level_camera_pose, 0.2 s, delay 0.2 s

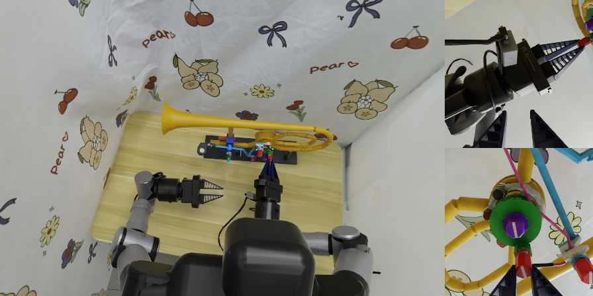R 192 1086 437, 8 2 100, -80 -60 8, 15. L 11 1125 331, 100 0 -3, 3 -45 89, 24. Camera 1292, 1 91 41, 100 -1 0
R548772359508502600420440508015 L503781333600500497503455589024

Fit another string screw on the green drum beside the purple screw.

R548772359508502600489401503000 L503781333600500497503456590025
